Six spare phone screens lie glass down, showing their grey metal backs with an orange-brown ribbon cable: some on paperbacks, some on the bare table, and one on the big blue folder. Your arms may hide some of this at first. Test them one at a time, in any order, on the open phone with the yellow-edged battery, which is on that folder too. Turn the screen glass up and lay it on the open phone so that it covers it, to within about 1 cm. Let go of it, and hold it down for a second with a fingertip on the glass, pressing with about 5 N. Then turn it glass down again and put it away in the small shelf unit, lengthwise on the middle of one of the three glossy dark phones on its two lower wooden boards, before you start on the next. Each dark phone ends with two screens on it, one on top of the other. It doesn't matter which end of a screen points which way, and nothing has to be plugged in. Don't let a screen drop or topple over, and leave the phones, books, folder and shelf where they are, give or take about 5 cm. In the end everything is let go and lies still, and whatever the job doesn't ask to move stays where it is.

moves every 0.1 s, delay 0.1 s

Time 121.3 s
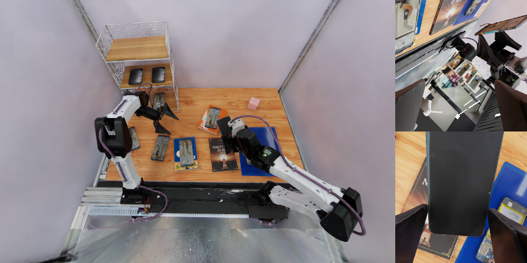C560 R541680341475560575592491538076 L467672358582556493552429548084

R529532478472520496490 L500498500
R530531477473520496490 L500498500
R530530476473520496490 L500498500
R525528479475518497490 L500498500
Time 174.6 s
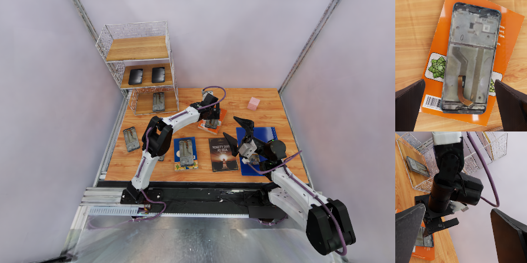C560 R530646340413479544539417538083 L515699396518572567598485489084

L501502499
L501502499
L501502499
hold
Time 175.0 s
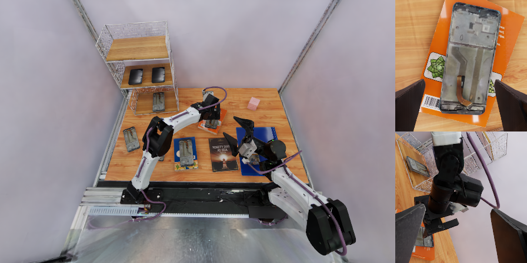C560 R530646340413479544539417538083 L516700396517571568599486490084

hold
hold
hold
hold
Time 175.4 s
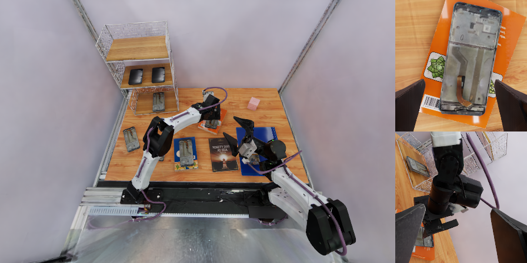C560 R530646340413479544539417538083 L515700396516571568599487491084

L503501501501501499500
L505502501503501497500
L506509497503501497500
L505516493502501498500
L503516491
L503512494
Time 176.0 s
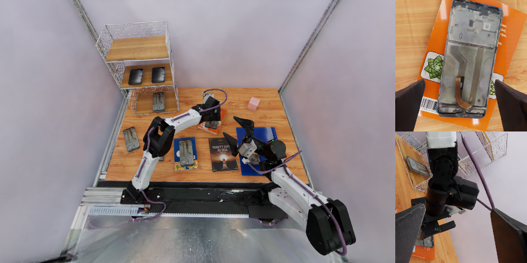C560 R530646340413479544539417538083 L516703395517571569599486490084

L503509498
L502509498
L502510497
L504508497501501502500
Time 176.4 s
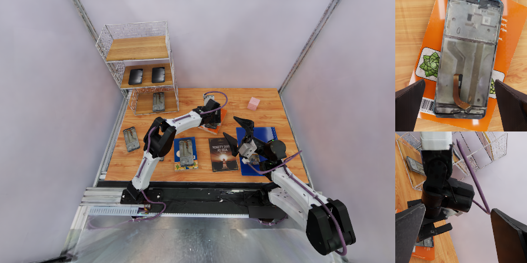C560 R530646340413479544539417538083 L517705394517570569598486490084

L505508496501503503500
L505509495502507508500
L504508495503510511500
L504504496504512512500
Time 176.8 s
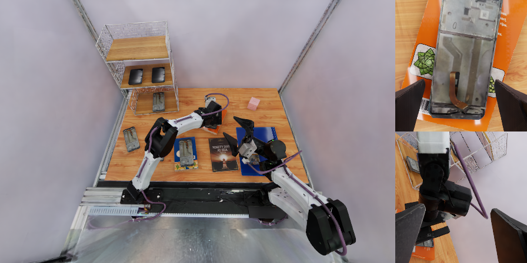C560 R530646340413479544539417538083 L518707393517570569599488488084

L504504496504512512500
L503504497503510510500
L501503499502507507500
L500502500502505505500
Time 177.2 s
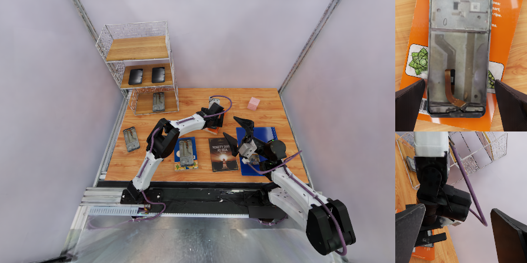C560 R530646340413479544539417538083 L520708391517570570598497480084

L499501500501503503500
L499501500501502502500
L500501500501502502500
hold
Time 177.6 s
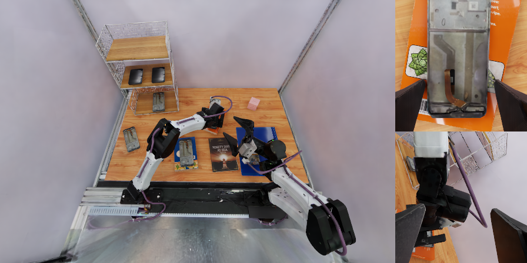C560 R530646340413479544539417538083 L520708391517570570597500477084

L500501500500502501478
L500501500500501501478
L500501500500500500483
L501501500500500500487
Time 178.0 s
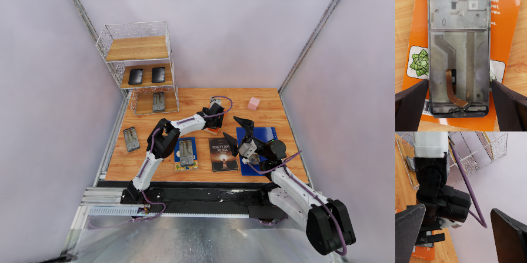C560 R530646340413479544539417538083 L520708391516570570597501476076

L501501500500500500487
L501501500500500500487
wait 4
R495504500495496499500 L495496495499500500490
R489507501490492498500 L490492489498500501490
R483505506484487497500 L486480483
R478507512479484496500 L483467477497500500490
R481509511480487496500 L483465477497500500490
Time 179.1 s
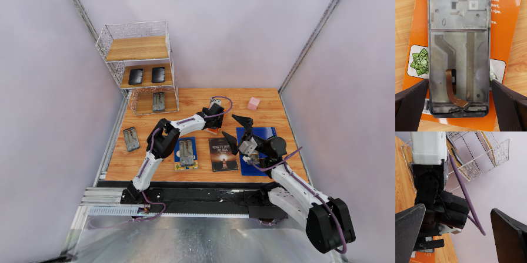C560 R528643341411480541537417541083 L519708391516569570597501476076

R481507514481487497500 L480455478494499495490
R481504515481488497500 L478447481492499490490
R484499514485489498500 L479449484492499489490
R483495519490493499500 L475446481488499485490
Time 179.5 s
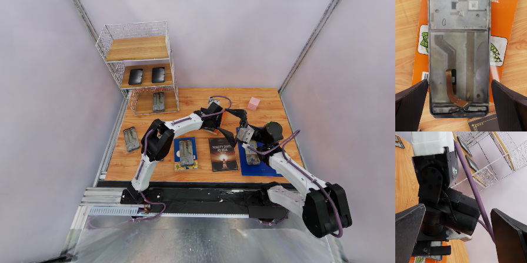C560 R523641346406487532530423557083 L516703385516574566597502474076

R483495521495496501500 L469447479484499482490
R479504521498499502500 L466449474480500480490
R476513517500501503500 L467448470478500478490
R481514508501502503500 L478457473482500482490
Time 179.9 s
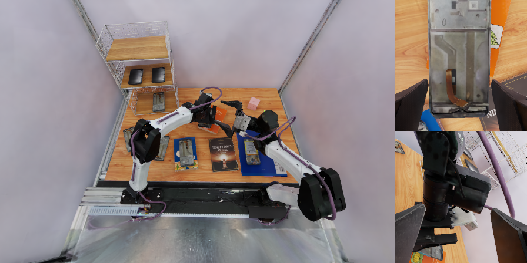C560 R518637354405488528527426561083 L509691381525578557596487475076

R485517505500502502500 L481459469481501481490
R487523503498502501500 L482458467479502480490
R490526502496501500500 L481451467477501478490
R492527501495501499500 L479441469478500475490
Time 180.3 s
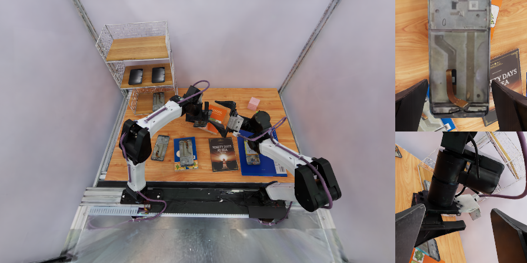C560 R512639355405485527528425560083 L502685376535583542593471479076

R497522500495502499500 L479434473480498474490
R499517500496502499500 L482434470480499473490
R499517499496502499500 L487436468479500473490
R499518499496501499500 L490439467478500473490
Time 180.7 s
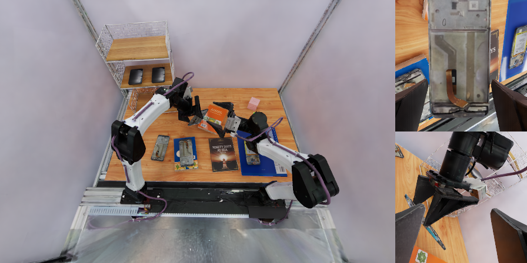C560 R510641356405485526528426561083 L494673372551582526586449491076

R499518499496501499500 L492441466478500474490
R499518499496501498500 L493441466478500474490
R499517499496501498500 L495442467478500473490
R500510500497501499500 L497441468478500472490
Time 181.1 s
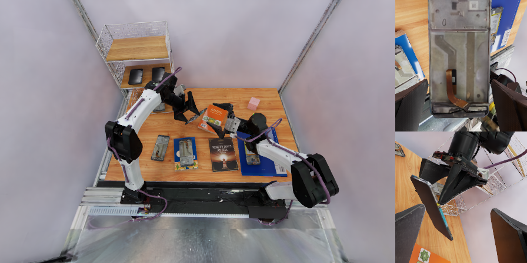C560 R510643356405486527528426562083 L491664368565575512575434504076

R500506501 L500443469477500472490
R500504501 L502443470478500473490
R500502500 L503450474483500477490
L503453476484500479490
